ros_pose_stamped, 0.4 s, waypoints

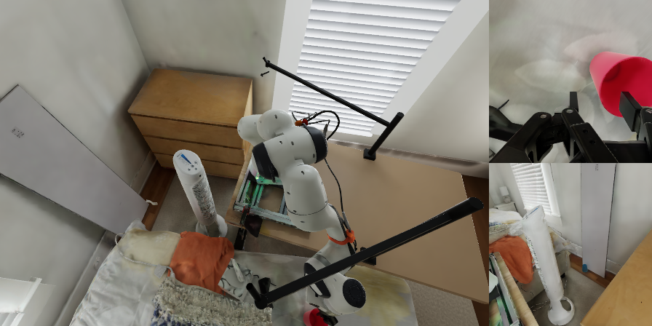R -351 554 41, 5 9 -99, -70 71 3, 46. Camera -96 664 1097, 16 -53 -83, -96 -29 0
pose: {position: {x: -0.3511, y: 0.5537, z: 0.0406}, orientation: {x: -0.378, y: 0.924, z: 0.031, w: 0.040}}
gripper: {position: 0.0461}

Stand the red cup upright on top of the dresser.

pose: {position: {x: -0.3534, y: 0.5642, z: -0.0096}, orientation: {x: -0.382, y: 0.922, z: 0.037, w: 0.036}}
gripper: {position: 0.0454}
